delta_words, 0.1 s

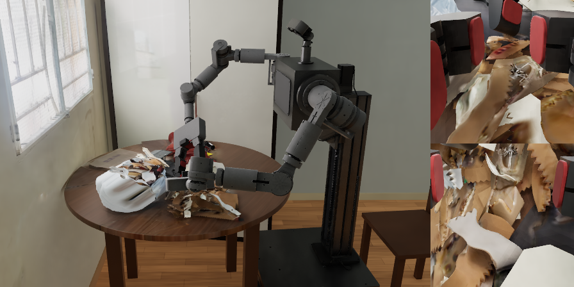R -114 817 1802, 4 60 -80, -73 57 38, 106. L -139 801 1725, -17 38 91, 98 5 17, 52. Camera 880, 0 34 94, 100 0 0

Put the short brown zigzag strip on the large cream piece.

R right 0 L left 1 down 1 away 1 tipaway 0 close 5
